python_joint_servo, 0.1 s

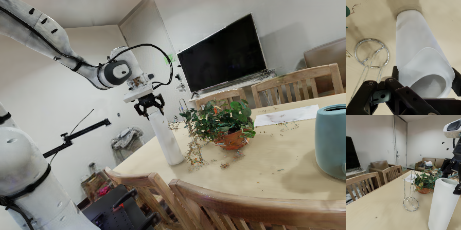R joints 13 -3 8 -140 12 146 -40, 482 202 266, 13 16 -98, -75 66 1, 67. Camera 161 -553 418, 47 86 -21, 76 -51 -40
arm.servo_j([0.228, -0.055, 0.139, -2.436, 0.213, 2.551, -0.696])
arm.gripper.move(0.067)

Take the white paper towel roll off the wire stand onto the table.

arm.servo_j([0.234, -0.058, 0.141, -2.469, 0.247, 2.597, -0.731])
arm.gripper.move(0.027)
